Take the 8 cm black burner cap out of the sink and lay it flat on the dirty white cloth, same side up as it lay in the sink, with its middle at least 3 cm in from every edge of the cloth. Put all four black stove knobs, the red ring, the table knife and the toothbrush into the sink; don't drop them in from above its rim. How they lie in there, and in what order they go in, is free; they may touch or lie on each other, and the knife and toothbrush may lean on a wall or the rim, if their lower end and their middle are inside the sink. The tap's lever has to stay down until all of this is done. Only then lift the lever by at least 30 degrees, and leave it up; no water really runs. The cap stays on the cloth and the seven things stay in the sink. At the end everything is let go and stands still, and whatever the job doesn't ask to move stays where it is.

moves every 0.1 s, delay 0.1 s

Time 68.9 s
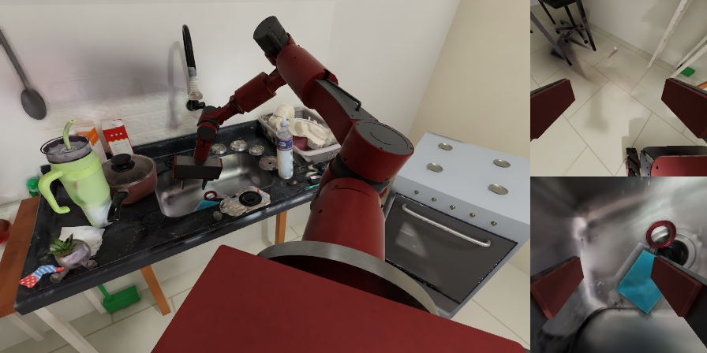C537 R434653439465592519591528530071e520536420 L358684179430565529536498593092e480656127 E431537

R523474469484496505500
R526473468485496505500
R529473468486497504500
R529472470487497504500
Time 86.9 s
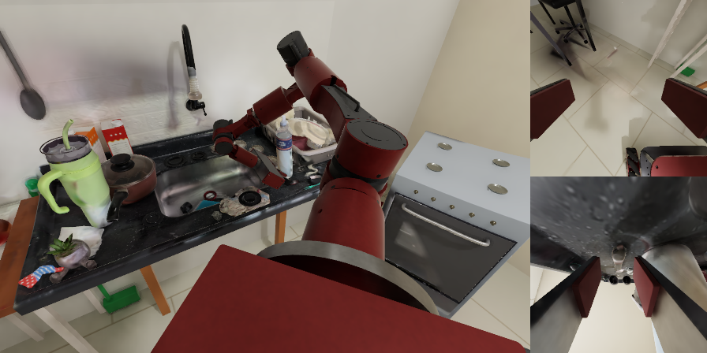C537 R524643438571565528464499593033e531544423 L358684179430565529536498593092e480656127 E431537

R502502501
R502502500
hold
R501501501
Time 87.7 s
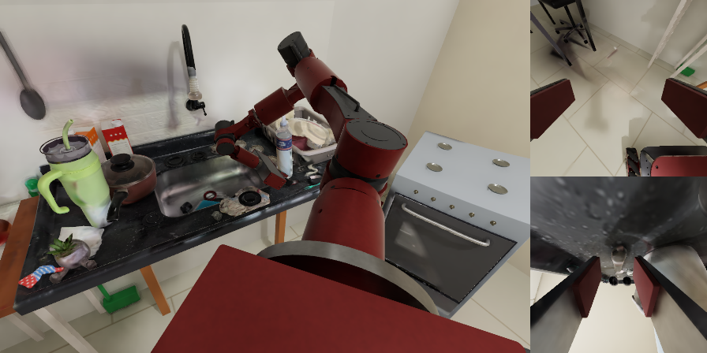C537 R526645438571565528464499593033e531545423 L358684179430565529536498593092e480656127 E431537

hold
hold
hold
hold
R500501500
hold
hold
hold
hold
R501500500
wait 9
R501501501
R501501501
R501501501
R502502501
hold
R501501500
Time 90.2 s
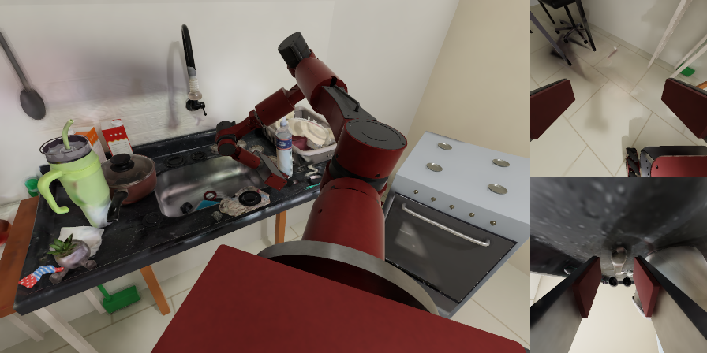C537 R526645439571565528464499593033e532545423 L358684179430565529536498593092e480656127 E431537

R501501500
R502502501
R502502501499500499500
hold
R500501500
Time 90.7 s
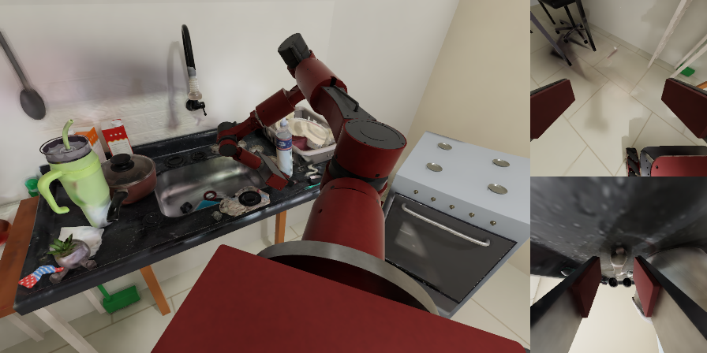C537 R527646439571565528464500593033e532545423 L358684179430565529536498593092e480656127 E431537

R500502500
R500502500
R500502500
R500503500
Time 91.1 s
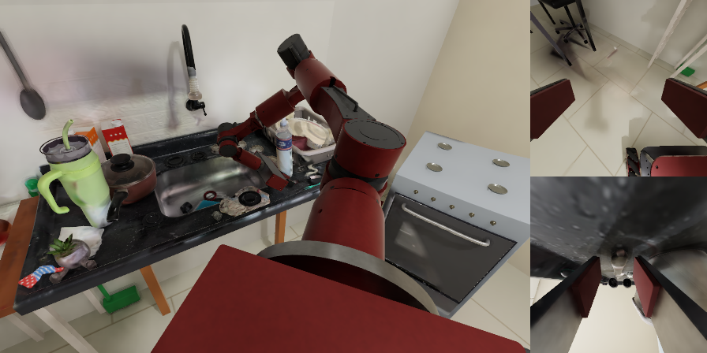C537 R528647439571565527464501593033e531546423 L358684179430565529536498593092e480656127 E431537

R500503500
R500502500
R500500500
hold
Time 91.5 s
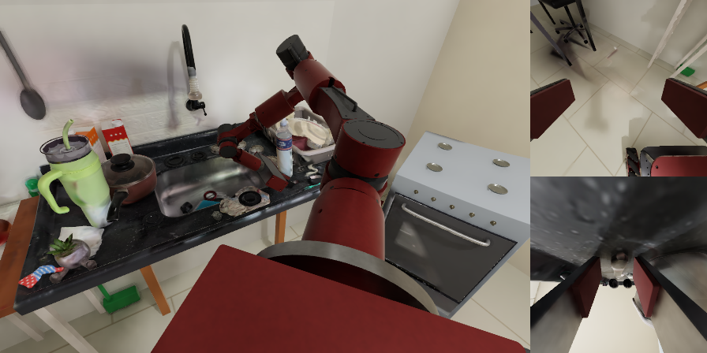C537 R528647439572564527464500593033e531546423 L358684179430565529536498593092e480656127 E431537

hold
R500500500
R500499500
hold
R500500500500500500468
R500499500500500500468
R500499500500500500486
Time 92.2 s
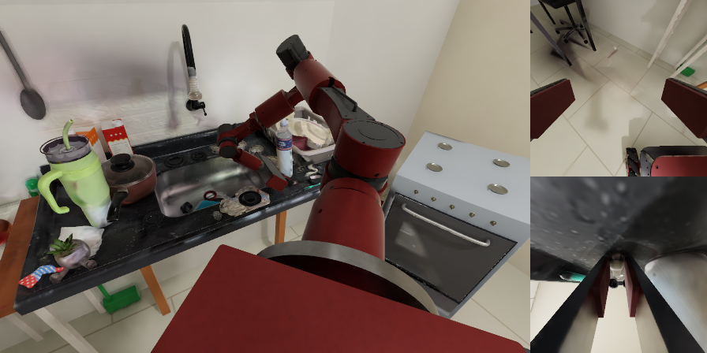C537 R528647439571564527464501593015e531546423 L358684179430565529536498593092e480656127 E431537

R500500500500500500486
R500500500500500500486
R494492497
R487484494
R476478488499500502490
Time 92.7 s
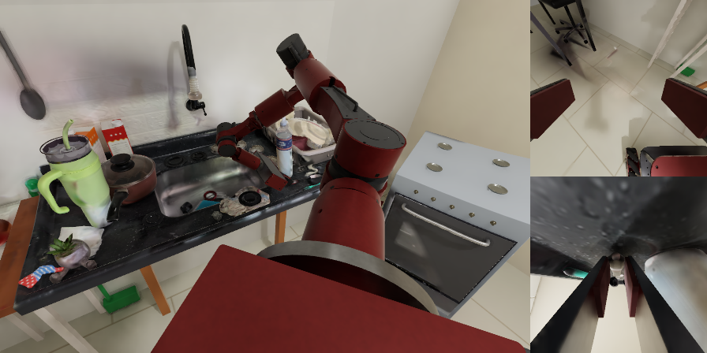C537 R526645438572564527464501593015e530545423 L358684179430565529536498593092e480656127 E431537

R467474483497500503490
R463473481496499503490
R462474480496499504490
R462474480496499504490
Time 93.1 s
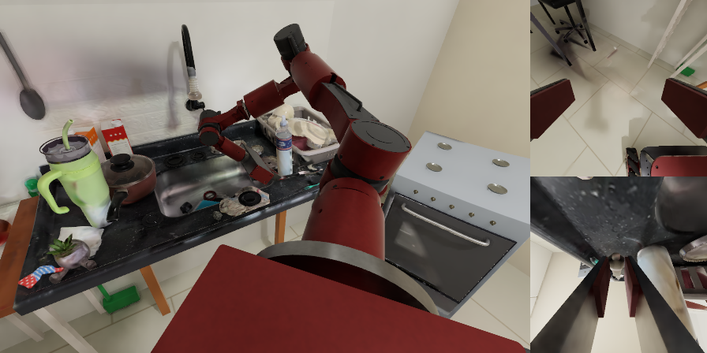C537 R510633430568569524463504593015e524540422 L358684179430565529536498593092e480656127 E431537

R461473480495499503490
R462473480496500503490
R462474480497500503490
R462474481497499503490
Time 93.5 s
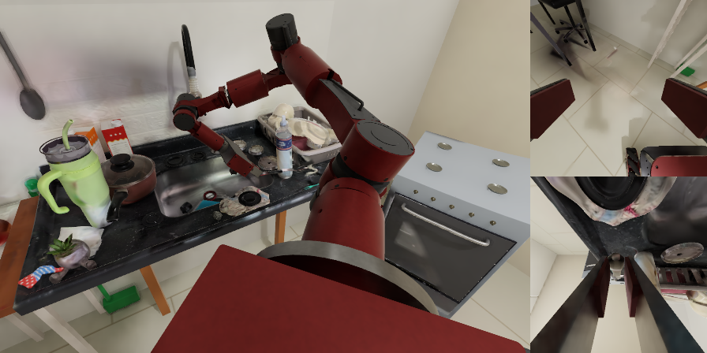C537 R496623422565573520462508592015e517536419 L358684179430565529536498593092e480656127 E431537

R462474481497499503490
R468478484497499502490
R475483487498499501490
R487491494
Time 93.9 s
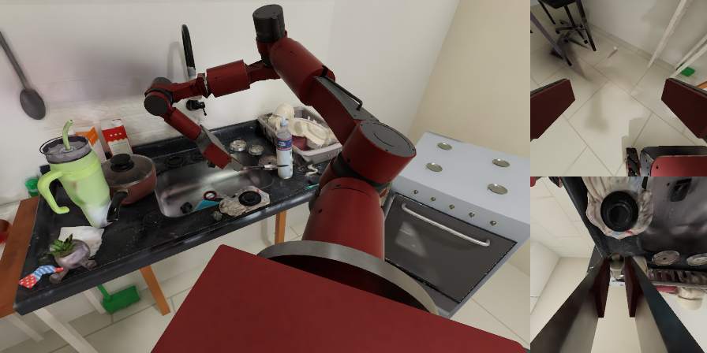C537 R481613415562576518461510592015e508533416 L358684179430565529536498593092e480656127 E431537

R497498499
hold
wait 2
R491510507500498501490e493504499
R471537525502493502490e475514495
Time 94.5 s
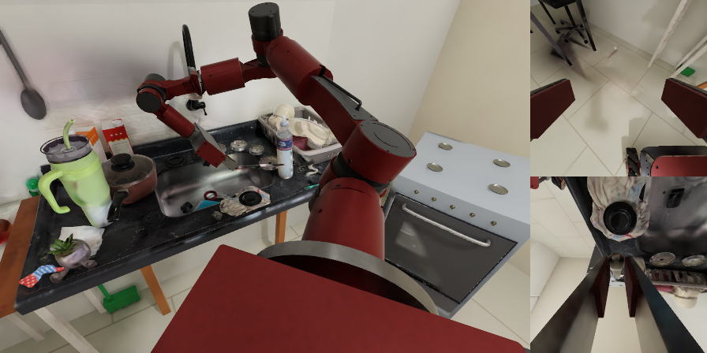C537 R478612414561577518460510591015e503533414 L358684179430565529536498593092e480656127 E431537

R451566546505485502490e455528488
R442582561507477501490e445540482
R443581565509473499490e446548479
R454565554509474496490e457546479
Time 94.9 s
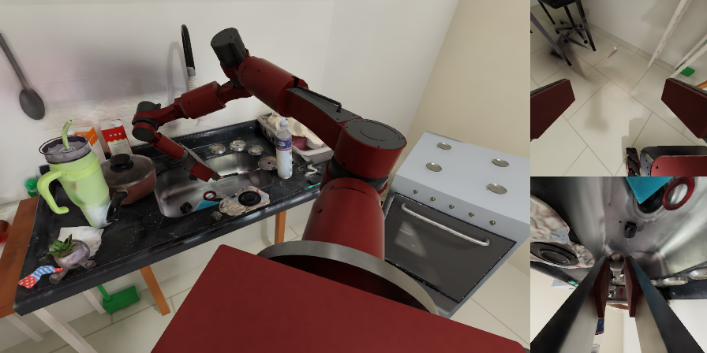C537 R454644440549575544433501574015e486546409 L358684179430565529536498593092e480656127 E431537

R470540532506482496490e473532485
R489515510502493499490e491512494
R499503501
hold
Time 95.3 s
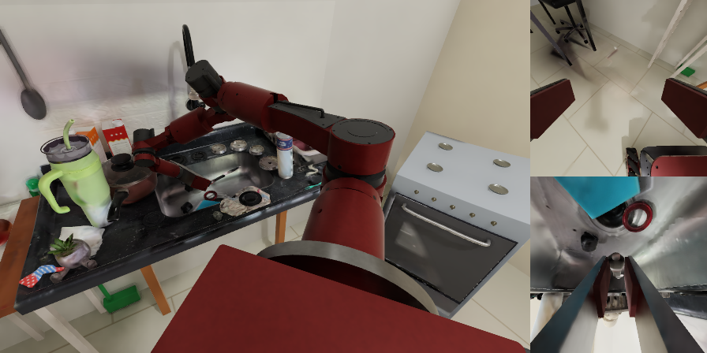C537 R447655448544571555422500562015e477556404 L358684179430565529536498593092e480656127 E431537

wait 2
R500505500
R500511500
R500513500
R500513500
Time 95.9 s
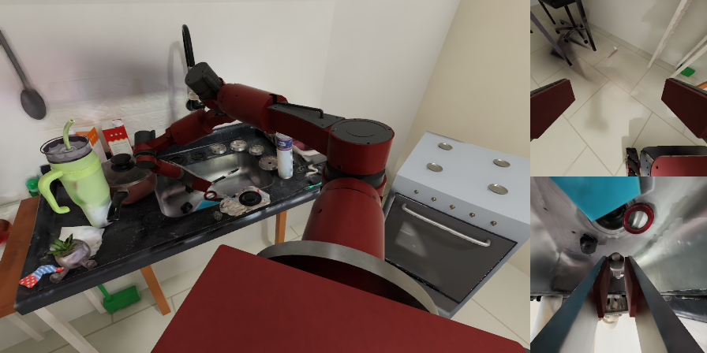C537 R447658448544571555422500562014e476558404 L358684179430565529536498593092e480656127 E431537

R500512500
R500512499
R500513499
R500513500
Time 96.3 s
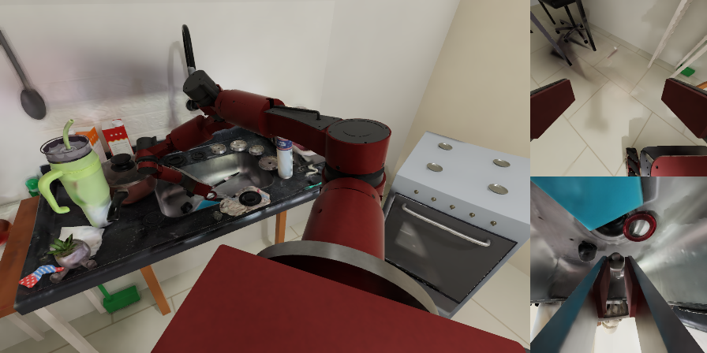C537 R447662448544571555422500563014e475561403 L358684179430565529536498593092e480656127 E431537

R500512500
R500512500
R500513500
R500513499
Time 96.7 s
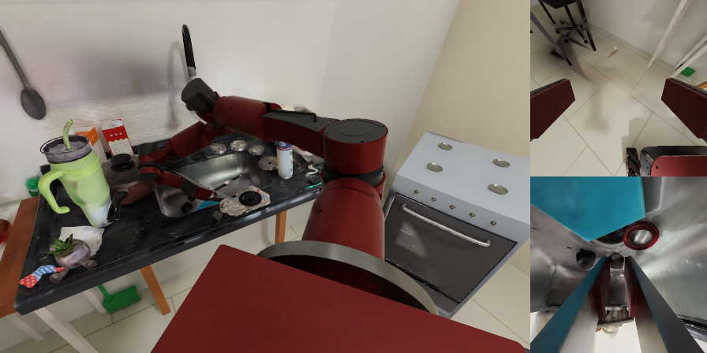C537 R447668448544571555422500563014e474565402 L358684179430565529536498593092e480656127 E431537

R500510499
R500508500
R500504500500500499516
R500501500500500499516
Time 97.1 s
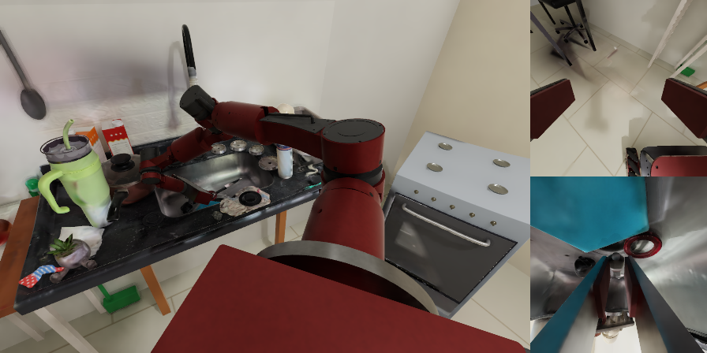C537 R447672448544571555422500563020e473568401 L358684179430565529536498593092e480656127 E431537

R500500500500500500505
hold
hold
hold
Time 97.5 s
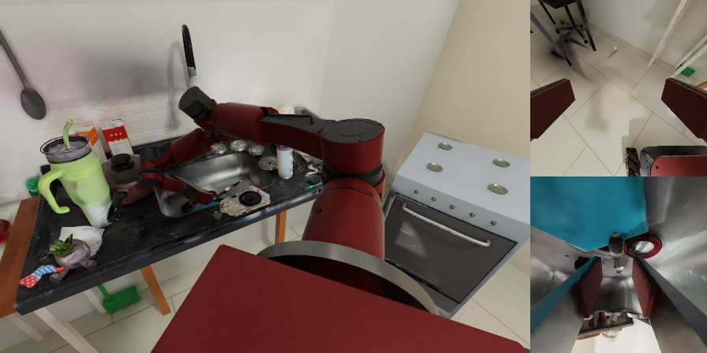C537 R447672448544571555422500563031e473568401 L358684179430565529536498593092e480656127 E431537

R500489500
R500478499
R506467494499503504540
R512460488498505507540
R518459484497506509515
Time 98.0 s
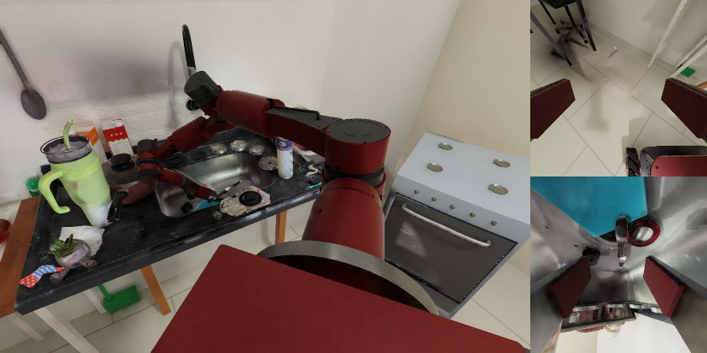C537 R448662446543573553424498565063e478559405 L358684179430565529536498593092e480656127 E431537

R520460481497507511500
R523461481496507512500
R524460481496508512500
R525462482496509513500
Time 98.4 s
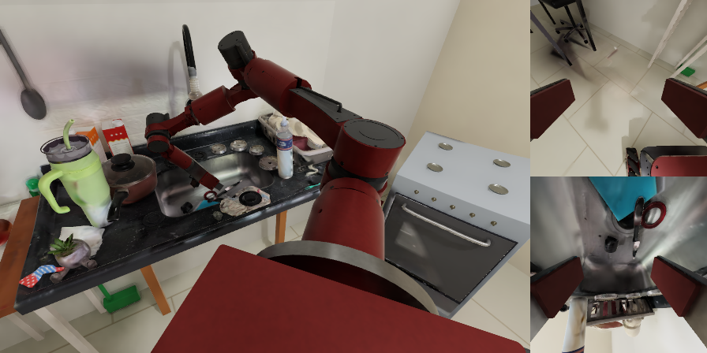C537 R458644437536582545432490573071e497543414 L358684179430565529536498593092e480656127 E431537

R524464482496508514500
R524466485496509514500
R523469487496509514500
R523473489496509514500
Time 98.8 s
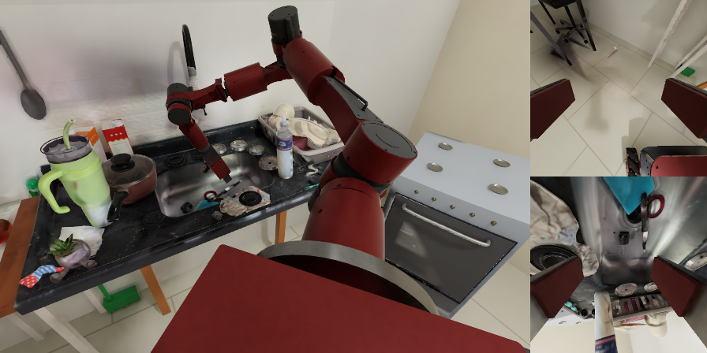C537 R468629430523591536445482582071e521533419 L358684179430565529536498593092e480656127 E431537

R523475491495509514500
R522478493495509514500
R521481495496509514500
R517485496497507511500
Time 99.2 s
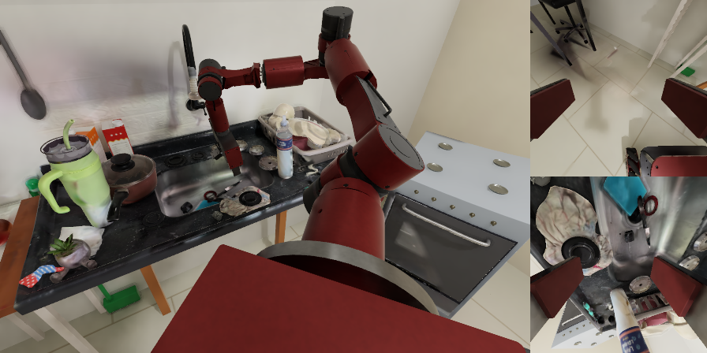C537 R478618425506596527464477590071e548535420 L358684179430565529536498593092e479656127 E431537

R513489498497506509500
R507495499498503505500
hold
hold
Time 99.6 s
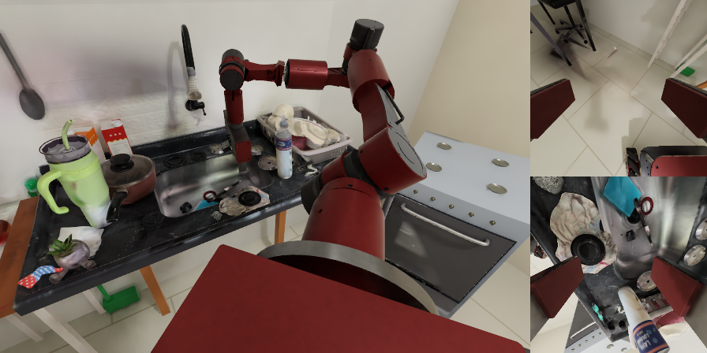C537 R482615425500597524470477593071e560540419 L358684179430565529536498593092e480656127 E431537

hold
R503504498499502501500e504505500
R514513492494509502500e514517499
R529522485488518502500e528530496
R543525483486525502500e542537490
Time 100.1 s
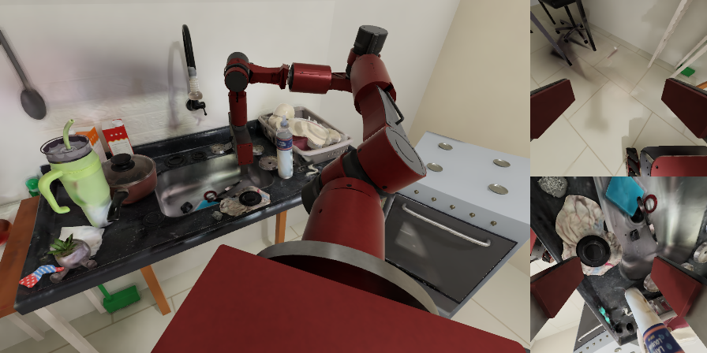C537 R486618422499598518480482596071e564544418 L358684179430565529536498593092e480656127 E431537

R556523485486530501500e553536481
R565516489488533500500e560527473
R569508493492534499500e560517466
R565501496495531497500e553505465
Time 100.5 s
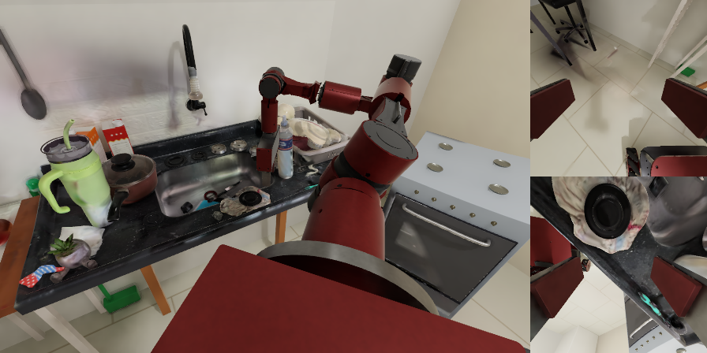C537 R510625417501600499526501596071e585557410 L358684179430565529536498593092e480656127 E431537

R553497498498524496500e539498470
R533496498499514497500e523496481
R514499499500505499500e510498491
R503500500
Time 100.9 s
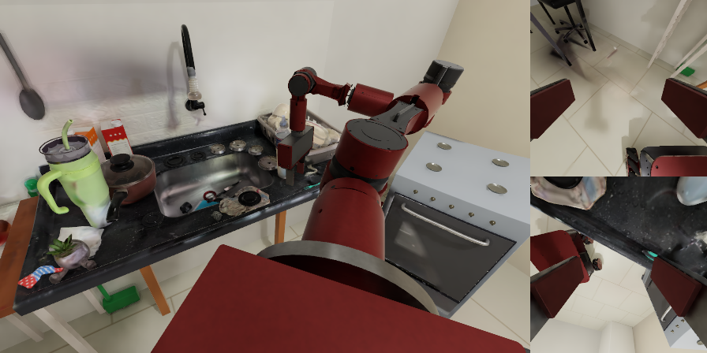C537 R528624416504600495554502584071e600557399 L358684179430565529536498593092e480656127 E431537

hold
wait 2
R503502505500503501500e504500497
R512507521500512504500e513500488
R528513540501522506500e523499477
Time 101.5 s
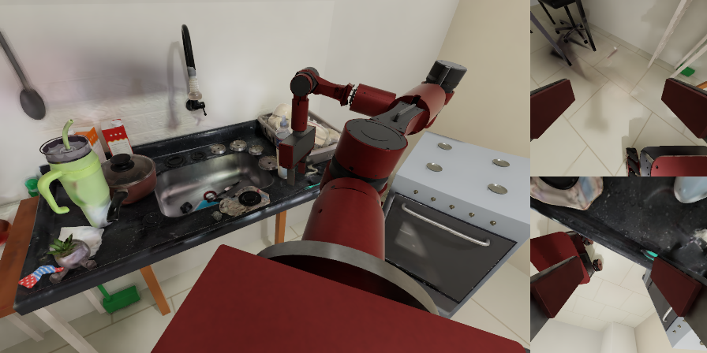C537 R529625418502600495558503582071e602557397 L358684179430565529536498593092e480656127 E431537

R549517554504530507500e530497467
R572517561507534506500e533494460
R592514559509534503500e531492458
R600510549510531501500e526491461
